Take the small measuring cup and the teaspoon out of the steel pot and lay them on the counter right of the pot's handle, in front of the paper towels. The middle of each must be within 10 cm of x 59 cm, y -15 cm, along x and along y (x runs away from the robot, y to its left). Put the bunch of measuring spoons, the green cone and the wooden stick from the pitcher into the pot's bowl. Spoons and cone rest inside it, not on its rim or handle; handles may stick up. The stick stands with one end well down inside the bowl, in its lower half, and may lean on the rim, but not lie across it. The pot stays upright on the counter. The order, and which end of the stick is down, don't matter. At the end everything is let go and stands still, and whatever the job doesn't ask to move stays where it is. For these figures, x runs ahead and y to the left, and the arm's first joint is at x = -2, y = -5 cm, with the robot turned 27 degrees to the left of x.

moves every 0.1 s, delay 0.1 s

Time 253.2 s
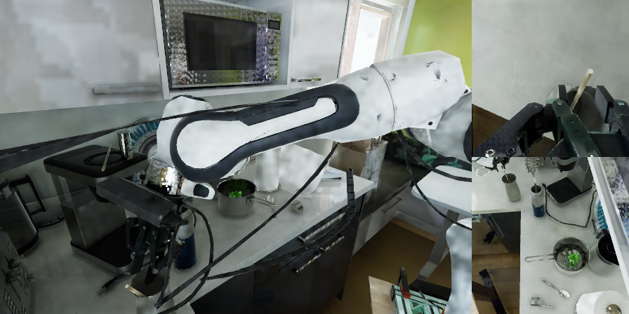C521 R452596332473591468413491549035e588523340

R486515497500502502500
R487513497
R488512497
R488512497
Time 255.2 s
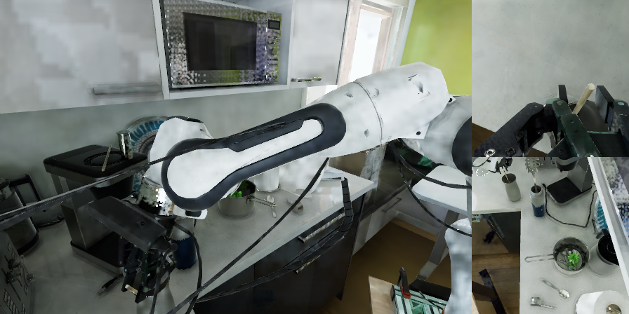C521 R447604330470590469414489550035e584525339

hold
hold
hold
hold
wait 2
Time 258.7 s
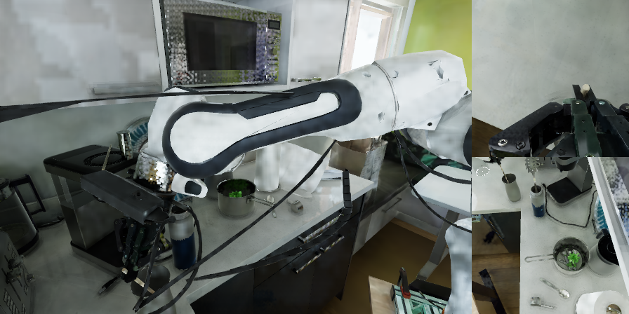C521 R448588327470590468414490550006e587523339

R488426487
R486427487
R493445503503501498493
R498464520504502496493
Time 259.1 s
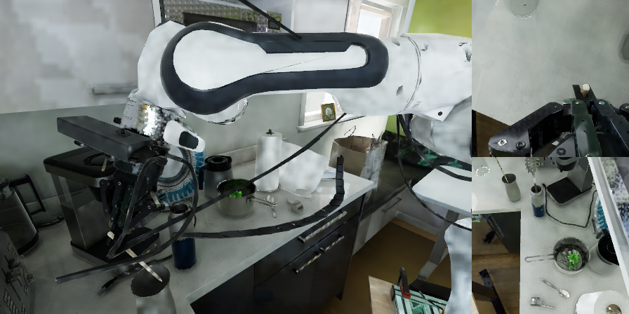C521 R449565324470590468414490550006e587523338

R499482529505502495494
R502497538505503495493
R505504542505503495493
R509508544505502495493
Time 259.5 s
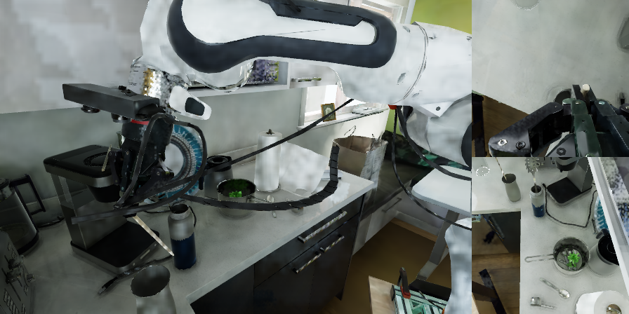C521 R453557331474592471414492551006e586524339

R506507533504501497493
R509507533504500498493
R513507535505500497493
R519510540506499497493
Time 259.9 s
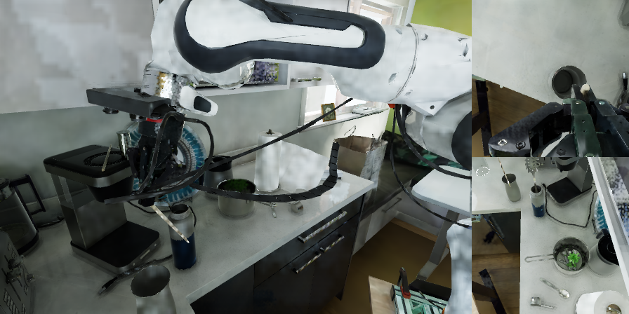C521 R457559341478594474416495553006e587523341

R515508532505499498493
R516509533505499498493
R518511536505499497494
R521513541505499496493
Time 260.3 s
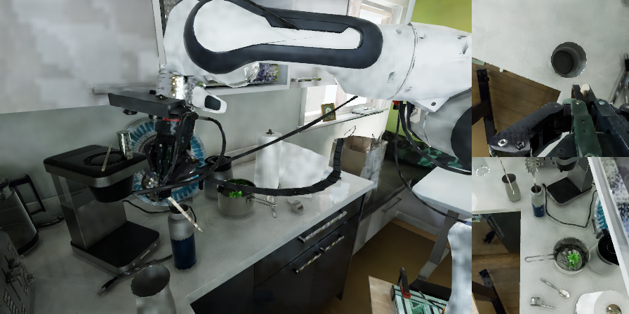C521 R462561351481595478416496554006e589522343

R516511533504499497493
R515510534505499498494
R515511537505499497494
R518512541506499497494
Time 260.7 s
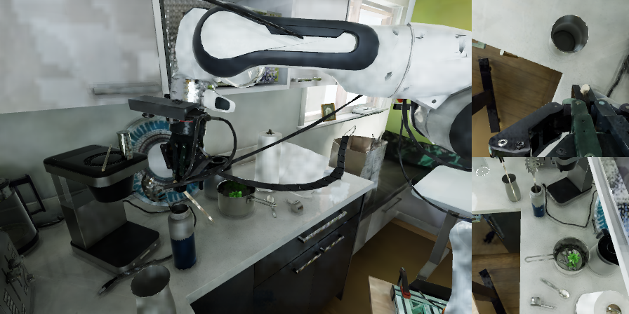C521 R467564361484597480417497555006e591521344

R513510533505498498493
R513510535505498498493
R513510538505498497494
R514511544505499496493
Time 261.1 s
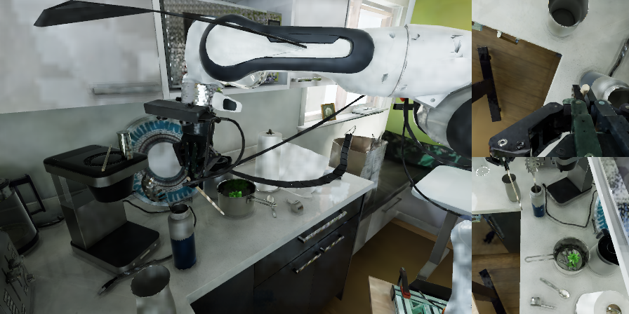C521 R472566371487598484417498556006e593521346

R510509535504499497494
R508510537504499497493
R506512540505498497493
R506514546506498496494
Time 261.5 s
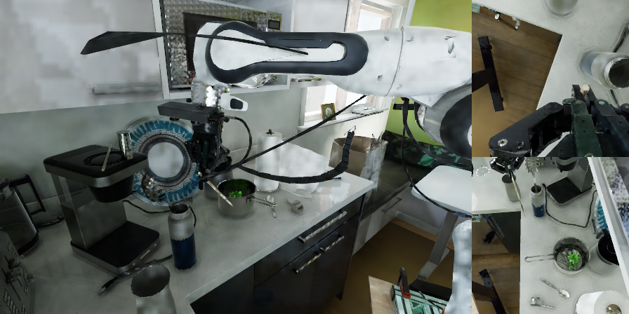C521 R477568381490599486418499557006e593521347

R502512537505498497494
R500512539505498497494
R499511542505498497494
R499511549506498496494
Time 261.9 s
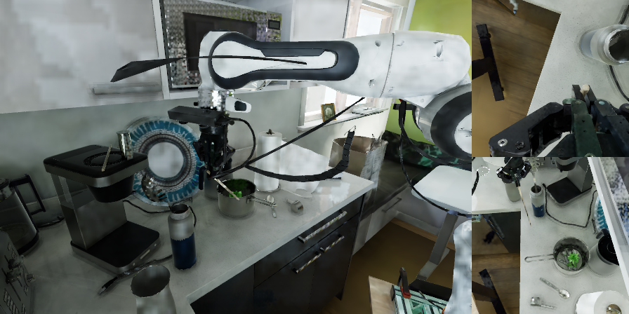C521 R481572392493599490418500558006e592522350

R496508540505498497494
R494509542505498497494
R494510545505498497494
R495511550506498496494
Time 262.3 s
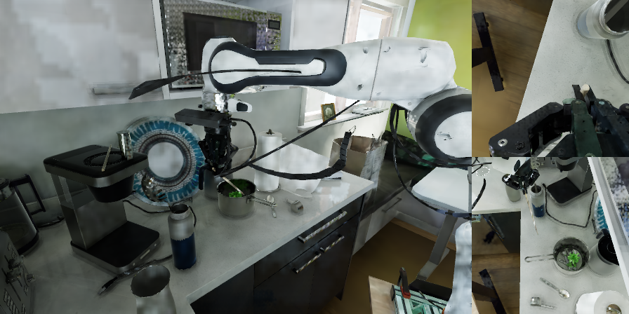C521 R484574402496600493419501559006e590524353

R493509541505498497494
R493510543505498497494
R493511545505498496493
R494512551506498496494
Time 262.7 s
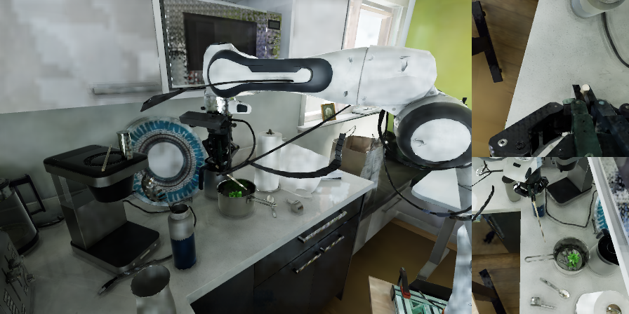C521 R485577413499600495420502560006e586527357

R492510541505498497494
R492514542506498496494
R493516544506498496494
R494519548507498495494
